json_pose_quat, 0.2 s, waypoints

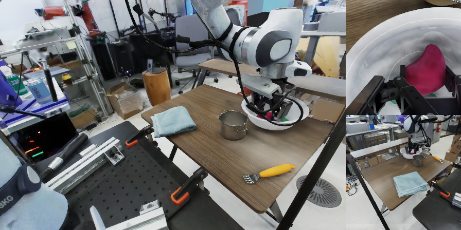R 715 -80 28, 0 1 -100, 21 98 1, 53. Camera 180 -333 420, 42 73 -53, 81 -57 -15
{"arm": {"position": [0.715, -0.080, 0.028], "rotation": [0.000, 0.105, 0.994, 0.003], "gripper": 0.053}}

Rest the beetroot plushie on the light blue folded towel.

{"arm": {"position": [0.714, -0.080, 0.027], "rotation": [-0.001, 0.105, 0.995, -0.001], "gripper": 0.013}}
